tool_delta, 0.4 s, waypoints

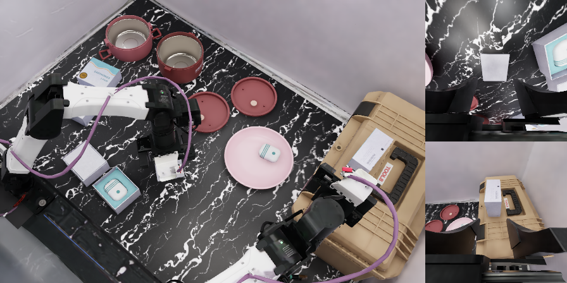R 309 836 331, 65 16 74, 75 1 -66, 66. L -96 1075 500, 6 94 -33, -98 -1 -21, 91. Camera 1131, 3 89 45, 100 -3 0

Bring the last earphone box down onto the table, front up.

R479500544501519500501 L492499530500500500501
